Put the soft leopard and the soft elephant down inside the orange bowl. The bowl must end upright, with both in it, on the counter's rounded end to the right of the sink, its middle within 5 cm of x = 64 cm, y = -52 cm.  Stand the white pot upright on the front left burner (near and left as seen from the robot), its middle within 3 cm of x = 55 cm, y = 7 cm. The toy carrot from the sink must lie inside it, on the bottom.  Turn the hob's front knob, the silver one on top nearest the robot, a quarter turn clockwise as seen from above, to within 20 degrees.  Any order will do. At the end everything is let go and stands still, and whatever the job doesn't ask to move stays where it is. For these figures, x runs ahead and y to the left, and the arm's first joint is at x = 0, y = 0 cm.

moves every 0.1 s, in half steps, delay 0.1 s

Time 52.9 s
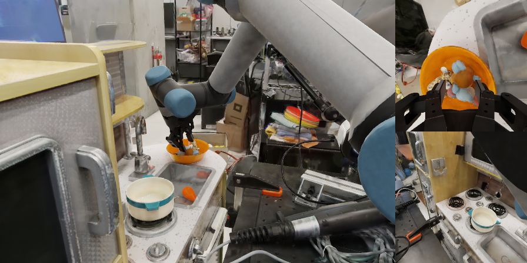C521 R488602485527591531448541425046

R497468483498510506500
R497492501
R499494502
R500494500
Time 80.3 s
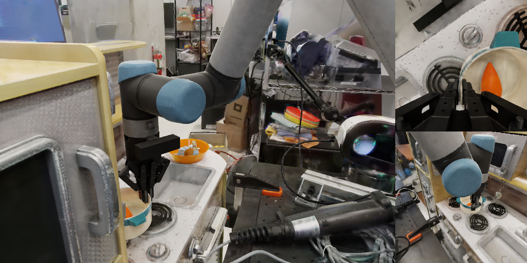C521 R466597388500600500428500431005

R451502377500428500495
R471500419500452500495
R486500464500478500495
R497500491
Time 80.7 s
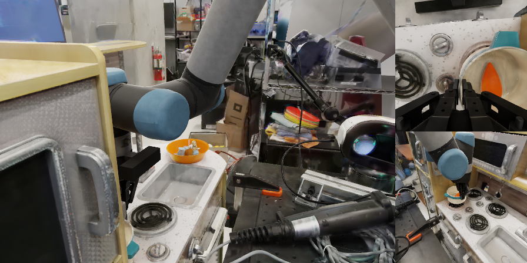C521 R458597368500600500462500407005

hold
hold
hold
hold
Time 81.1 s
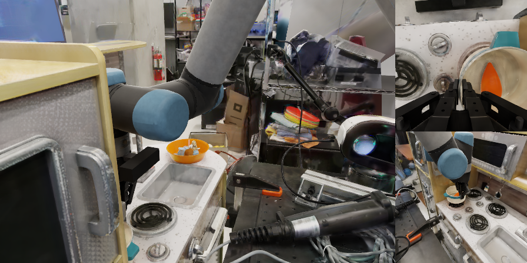C521 R458597367500600500463500407005

R499512502
R499524502
R500528500
R500524500
R500520500
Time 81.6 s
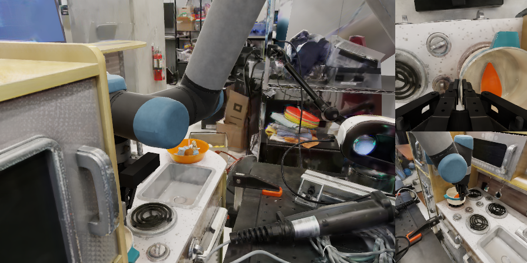C521 R458600367500600500463500407005

R500520500
R500516500
R499512502
R499508502
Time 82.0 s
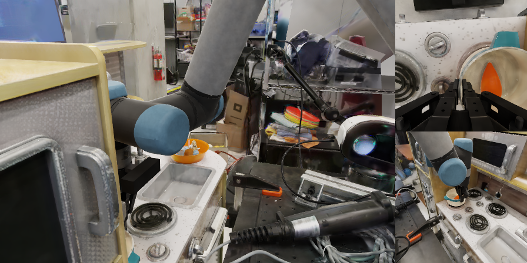C521 R458603367500600500463500407005

R500504500498500499521
R500504500498500499521
R499504502500500500521
R499502502500500500510
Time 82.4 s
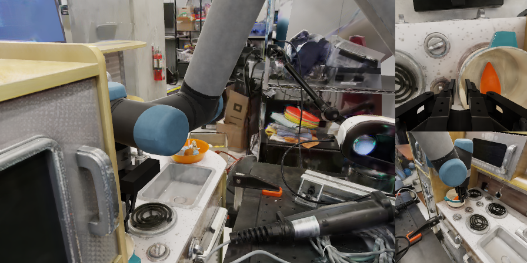C521 R458603367500600500464500407021

hold
hold
hold
hold
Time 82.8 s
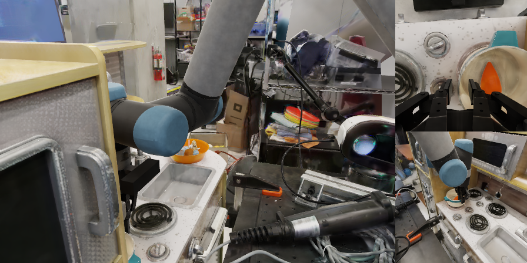C521 R458603367500600500464500407026

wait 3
R500486500
R500472500
R499458502
R500456500
R515450506500484500495
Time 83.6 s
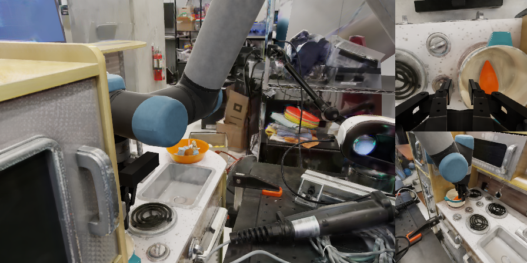C521 R458599367500600500464500407026

R532446510502470501495
R529462508502474501495
R513482502500488500500
hold
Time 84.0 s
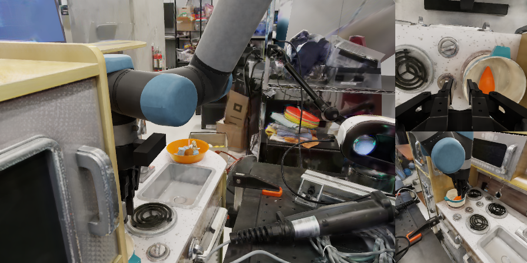C521 R461591368500600500476500403021

hold
hold
hold
R509502504500496500500
R531514512500484500500
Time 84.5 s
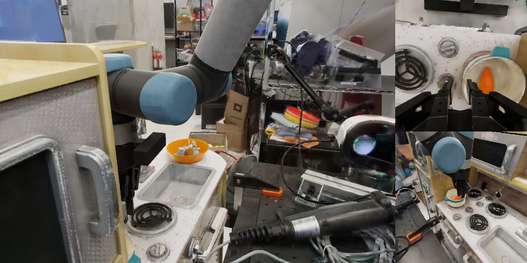C521 R462591368500600500477500403021

R557526520500468500500
R573532521500458500500
R572532518500460500500
R554524510500472500500
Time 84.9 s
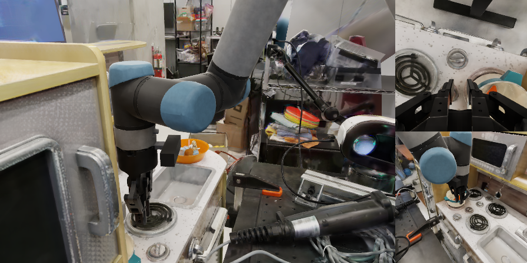C521 R470595371500600500493500400021

R527512504500486500500
R508506498
R504504498
R504504498
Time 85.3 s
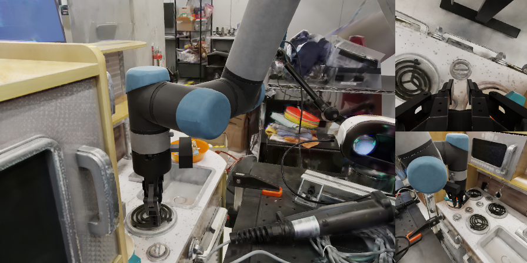C521 R476597372500600500505500400021

R504502498
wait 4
R500502500500462500500
R500502500500422500500
R500500500500394500500
R500500500500394500500
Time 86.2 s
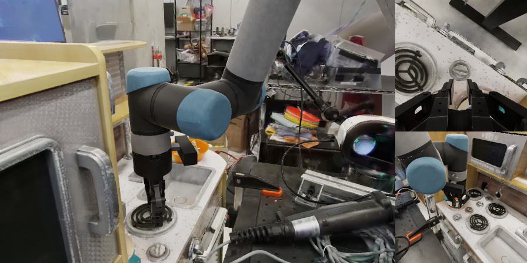C521 R476597372500600500535500406021

R500500500500394500500
R500500500500394500500
R500500500500394500500
R500500500500394500500
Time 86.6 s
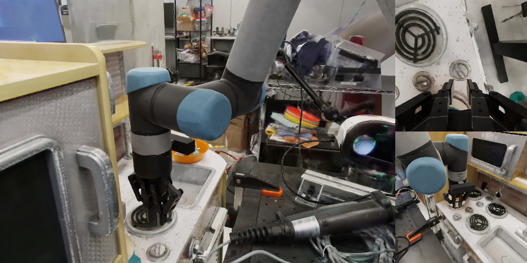C521 R476598372500600500586500449021

R500512500500434500500
R500524500500472500500
R500532500
R497530501
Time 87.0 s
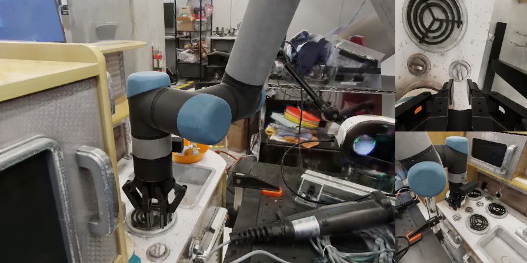C521 R476600372500600500599500484021

R497528501
R497520501
R497518501
R496516502
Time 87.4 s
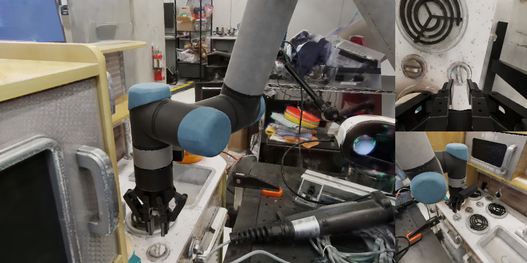C521 R477604372500600500599500484021

R496518502
R496516502
R496516502
R496514502
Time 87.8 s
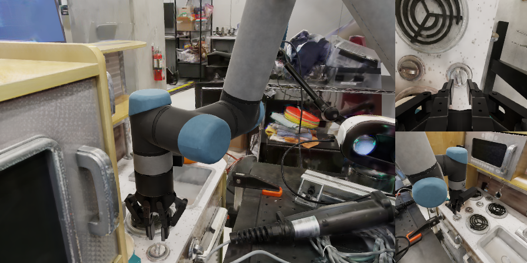C521 R477608372500600500599500484021

R496512502
R496510502
R496510502
R496510502
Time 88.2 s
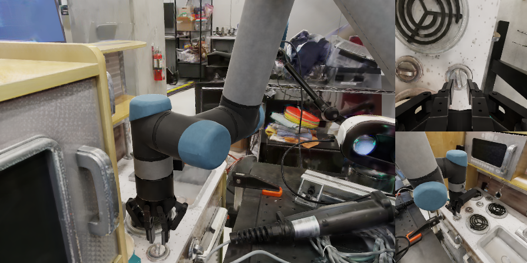C521 R477610372500600500599500484021

R496508502
R496508502
R495504504
R495504504
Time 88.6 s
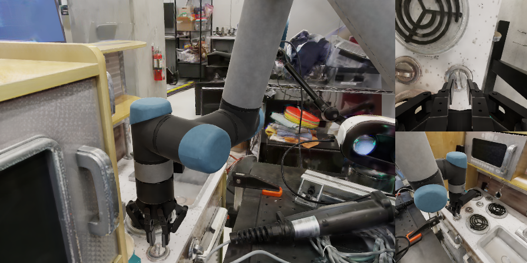C521 R477612372500600500599500484021

R495504504
R496506502
R496506502
R496504502
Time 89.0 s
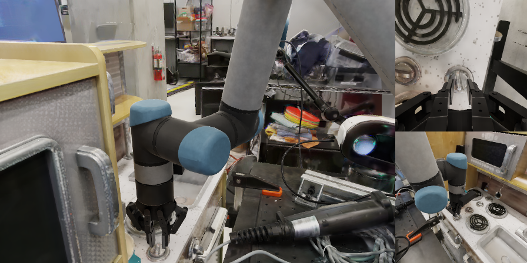C521 R477613372500600500599500484021

R496504502
R496504502
R496506502
R496506502
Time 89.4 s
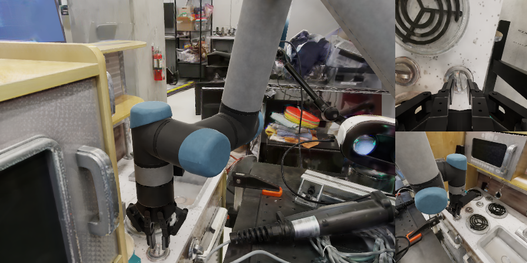C521 R477613372500600500599500484021

R495506504
R495504504
R495502504
R496502502
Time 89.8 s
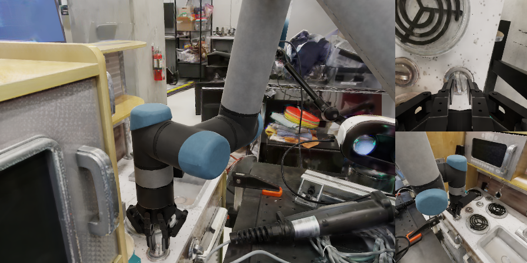C521 R477614372500600500599500484021

R496502502
hold
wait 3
R498500499500500500491
R498500499500500500491
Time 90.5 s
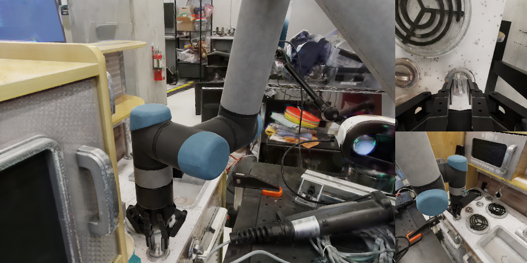C521 R476615373500600500599500484021

R498500499500500500491
hold
hold
hold
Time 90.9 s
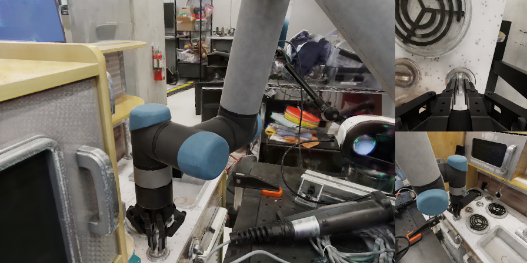C521 R476615372500600500599500484012

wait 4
R500500500500542500500
R500500500500584500500
R500500500500616500500
R500500500500614500500
R502500501500614500500
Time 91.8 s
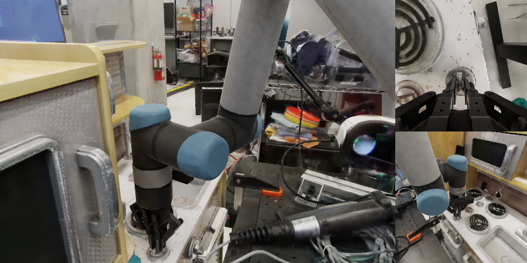C521 R476615372500600500578500438012

R502500501500614500500
R502500501500614500500
R503500499500614500500
R502500501500572500500
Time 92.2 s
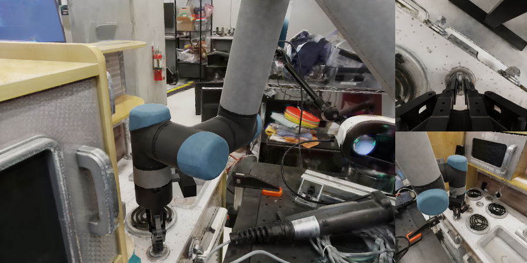C521 R476615372500600500526500403012

R502500501500532500500
hold
hold
hold
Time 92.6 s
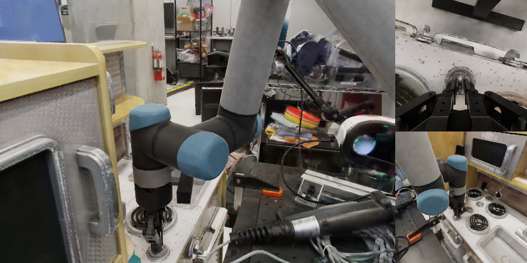C521 R476615372500600500494500400012

R503500499500500500509
R503500499500500500509
R502500501500500500509
hold
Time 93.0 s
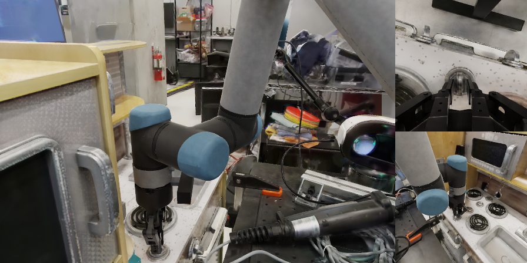C521 R476615372500600500494500400020

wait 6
R500486500
R500472500
R500438500
R500416500
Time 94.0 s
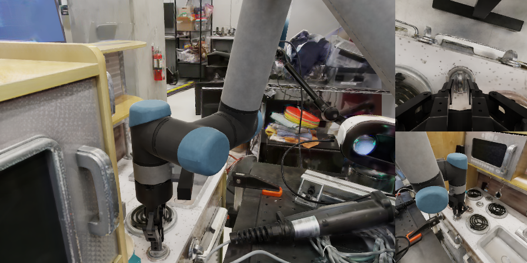C521 R476612372500600500494500400021

R498388499500500500539
R498380499500500500539
R500388500500500500539
R500404500500500500526
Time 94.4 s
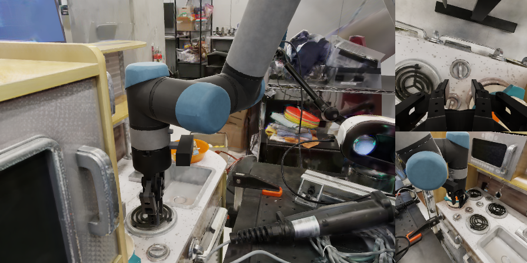C521 R476593372500600500494500400040

R497446501500500500514
R497474501
R497498501
hold
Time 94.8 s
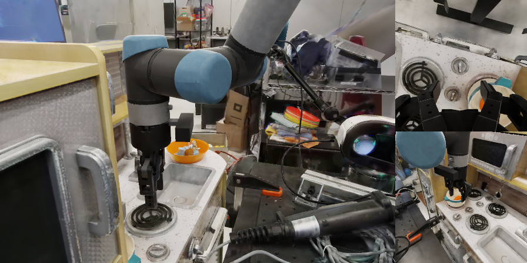C521 R476584372501600499494499400060

R497498501
hold
hold
hold
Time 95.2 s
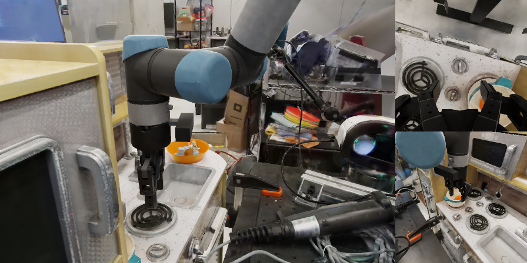C521 R476584372501600499494500400060

hold
hold
hold
hold
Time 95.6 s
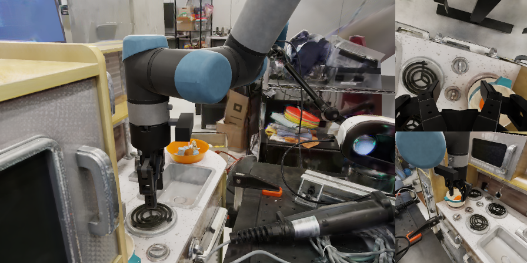C521 R476584372500600500494500400060

hold
hold
hold
hold
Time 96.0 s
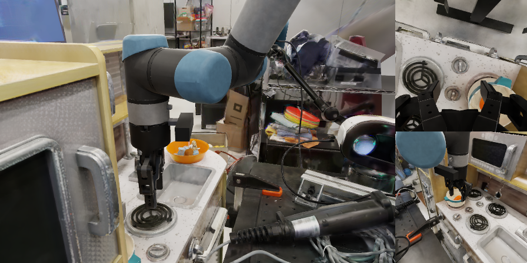C521 R476583372500600500494500400060

done
